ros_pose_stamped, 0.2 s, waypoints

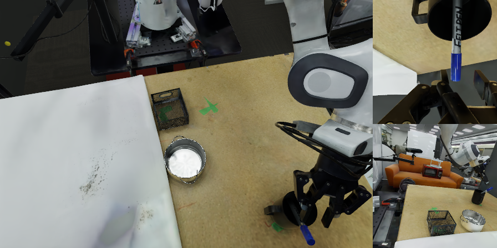R 815 206 177, 60 -30 -74, 45 89 0, 40. Camera 820 -67 701, -46 10 -88, 21 98 0
pose: {position: {x: 0.8148, y: 0.2061, z: 0.1766}, orientation: {x: 0.214, y: 0.907, z: -0.083, w: 0.352}}
gripper: {position: 0.0399}

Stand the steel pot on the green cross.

pose: {position: {x: 0.7886, y: 0.2114, z: 0.1988}, orientation: {x: 0.210, y: 0.912, z: -0.081, w: 0.342}}
gripper: {position: 0.0400}
